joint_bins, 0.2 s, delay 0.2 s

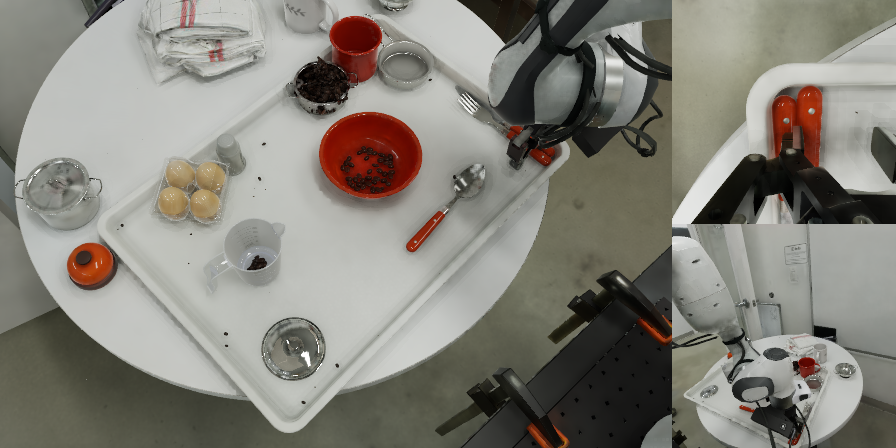R joints -24 43 -5 -126 16 169 -46, 437 -261 25, -1 0 -100, -6 100 0, 50. Camera 223 331 828, 35 -29 -89, -64 -77 0

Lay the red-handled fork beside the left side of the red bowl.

128 127 128 127 128 127 128 149
